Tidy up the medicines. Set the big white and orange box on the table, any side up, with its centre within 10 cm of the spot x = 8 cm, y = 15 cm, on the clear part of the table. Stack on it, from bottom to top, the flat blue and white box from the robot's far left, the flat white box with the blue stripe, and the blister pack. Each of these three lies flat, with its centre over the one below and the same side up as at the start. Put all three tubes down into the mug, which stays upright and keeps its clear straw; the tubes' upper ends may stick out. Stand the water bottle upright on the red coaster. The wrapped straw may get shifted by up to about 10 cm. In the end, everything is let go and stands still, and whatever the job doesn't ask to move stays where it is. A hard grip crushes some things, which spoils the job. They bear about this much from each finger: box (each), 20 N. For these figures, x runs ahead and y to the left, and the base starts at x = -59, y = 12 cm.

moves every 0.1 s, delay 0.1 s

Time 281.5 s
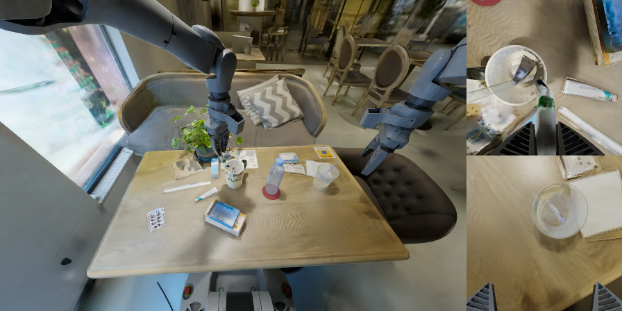C545 R627616352499600501549499587095e629511270 L488617370495600504434499424020e450485307 E500545

L521495500508517506500
L519495500508515505500
L514495501506511504500
L511495501505509503500
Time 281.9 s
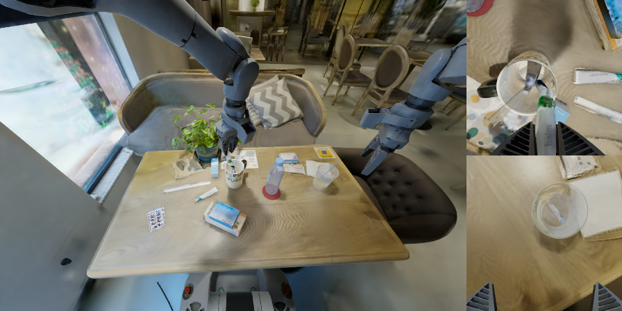C545 R627616352499600501549499587095e629511270 L497616369488598517418500442020e458482304 E500545

L510496502505508502500
L510496502504507502500
L508496502504506502500
L506496502503504501500
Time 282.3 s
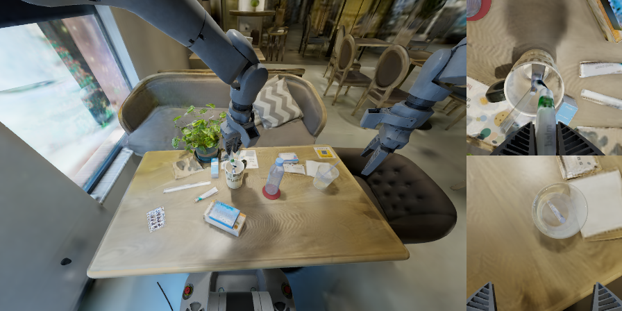C545 R627616352499600501549499587095e629511270 L500616369486597522414500450020e461480303 E500545

L505496501502504501500
L507496502503505501500
L508496501504506501500
L507496502503505501500
